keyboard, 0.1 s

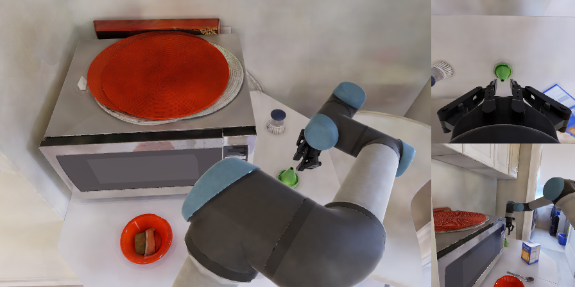R 259 798 563, -23 97 -1, 8 1 -100, 33. Camera 912, 0 78 62, 100 1 0

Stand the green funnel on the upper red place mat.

> x1
